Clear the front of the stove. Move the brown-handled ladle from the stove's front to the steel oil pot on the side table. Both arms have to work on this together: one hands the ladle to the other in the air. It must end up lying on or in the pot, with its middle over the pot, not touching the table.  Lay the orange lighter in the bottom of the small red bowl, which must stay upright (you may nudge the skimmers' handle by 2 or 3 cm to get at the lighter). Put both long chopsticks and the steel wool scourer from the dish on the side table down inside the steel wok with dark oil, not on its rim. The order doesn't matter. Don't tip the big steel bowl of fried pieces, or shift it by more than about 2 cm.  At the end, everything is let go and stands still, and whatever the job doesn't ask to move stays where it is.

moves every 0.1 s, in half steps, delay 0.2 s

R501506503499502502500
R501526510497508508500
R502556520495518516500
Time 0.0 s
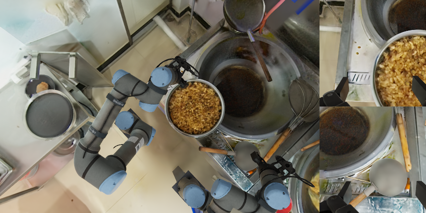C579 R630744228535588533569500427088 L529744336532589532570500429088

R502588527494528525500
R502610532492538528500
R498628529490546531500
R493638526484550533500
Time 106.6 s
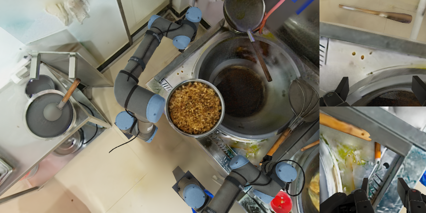C579 R648788214517598495469500405043 L544782398501600500558500581087

R534628509
R532644501
R525650494
R514648485
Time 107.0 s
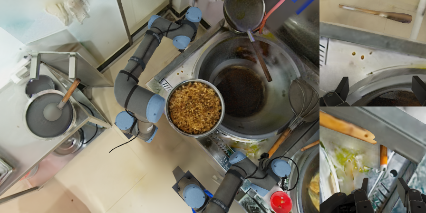C579 R654806216517598494469500405043 L544782398501600500558500581087

R505634477
R500614474
R496586476
R494554482
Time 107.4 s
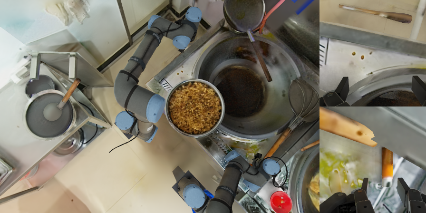C579 R657832214517598494469500405043 L544782398501600500558500581087

R496524491
R498508496
hold
hold
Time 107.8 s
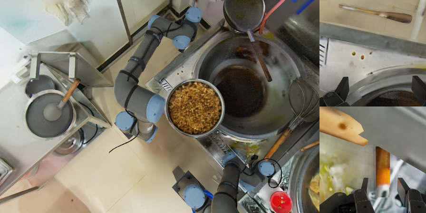C579 R656841211517598494469500405043 L544782398501600500558500581087

hold
R501510498
R501518498501498503500
R501520498
R501516498
R501508498500500500460
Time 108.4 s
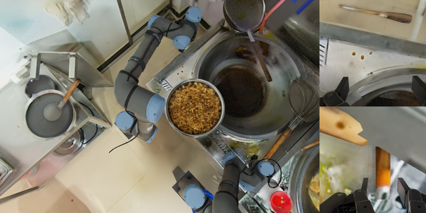C579 R656843211516599495469500405043 L544782398501600500558500581087

R499504497500500500460
R498500499500500500460
R500498500500500500476
R500498500500500500479
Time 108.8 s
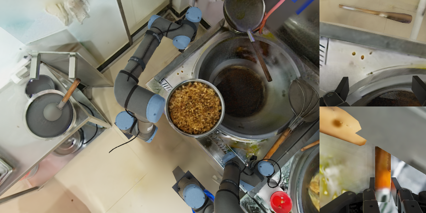C579 R656844211516599495469500405023 L544782398501600500558500581087

R500498500500500500479
R493492507501500498479
R484488514
R478484520
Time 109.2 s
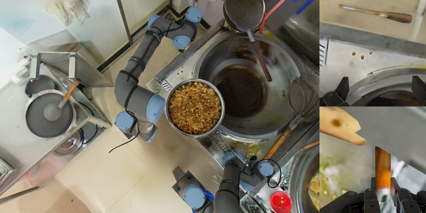C579 R656844211516599495469500405022 L544782398501600500558500581087

R477484519
R483488513
R484452511
R486414510
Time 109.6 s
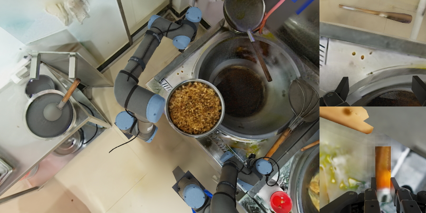C579 R653841214516599495469500405022 L544782398501600500558500581087

R505382496
R520386475
R545404443
R554420428
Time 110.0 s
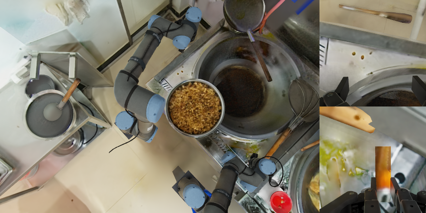C579 R652827214516599495469500405022 L544782398501600500558500581087

R564434415
R564434415
R564432415
R564432415
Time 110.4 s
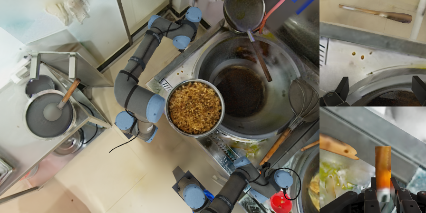C579 R661812201516599495469500405022 L544782398501600500558500581087

R564434415
R564434415
R564434415
R562436416
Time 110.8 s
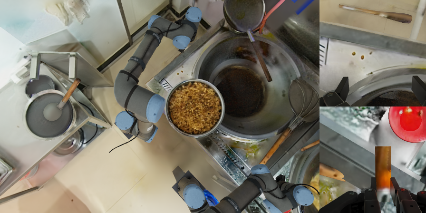C579 R673799185516599495469500405022 L544782398501600500558500581087

R553446429
R542456444
R522478471
R510492487
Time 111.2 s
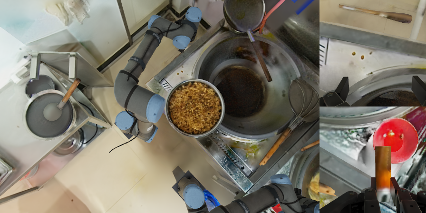C579 R684788171516599495469500405022 L544782398501600500558500581087

hold
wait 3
R507514497
R523554489
R544608475
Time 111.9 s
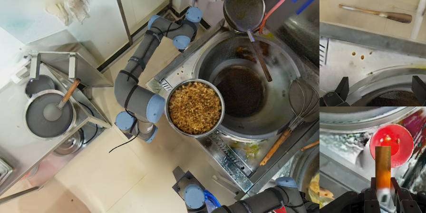C579 R686787169516599495469500405022 L544782398501600500558500581087

R550658461
R545686450
R530692443
R514680443
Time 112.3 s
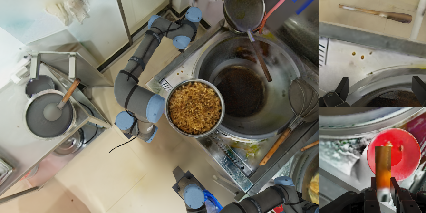C579 R693807164517598495469500405022 L544782398501600500558500581087

R500646451
R495596466
R495544485
R498512496
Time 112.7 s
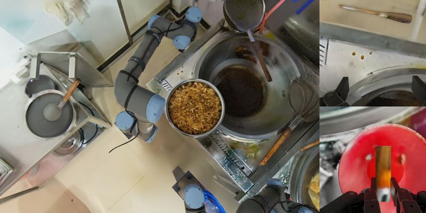C579 R696837154516599495469500405022 L544782398501600500558500581087

hold
hold
hold
R498500499500500500514
R498500499500500500511
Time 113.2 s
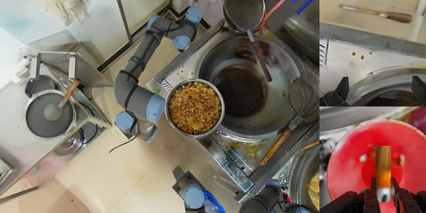C579 R696840153516599495469500405022 L544782398501600500558500581087

R498500499500500500511
hold
R500478500
R500456500
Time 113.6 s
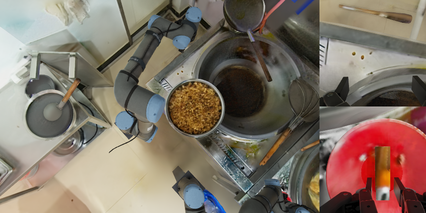C579 R696840153516599495469500405033 L544782398501600500558500581087

R502422501
R502404501
R502392501
R502394501
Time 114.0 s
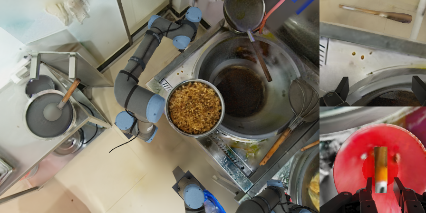C579 R695831153516599495469500405032 L544782398501600500558500581087

R503410499
R503426499
R502460501
R502482501
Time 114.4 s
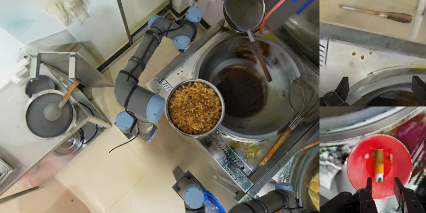C579 R696814153516599495469500405032 L544782398501600500558500581087

hold
hold
hold
hold
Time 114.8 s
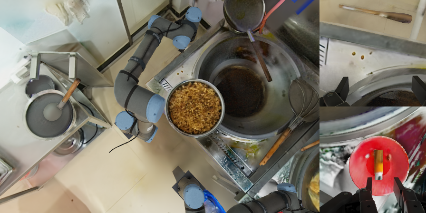C579 R696810153516599495469500405032 L544782398501600500558500581087

hold
hold
hold
hold
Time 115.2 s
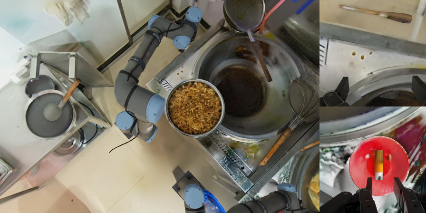C579 R696810153516599495469500405032 L544782398501600500558500581087

hold
hold
hold
hold
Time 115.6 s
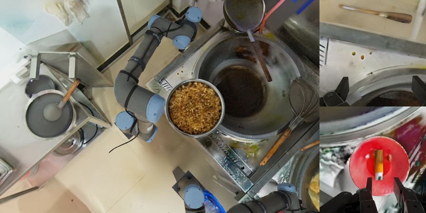C579 R696810153516599495469500405032 L544782398501600500558500581087

done
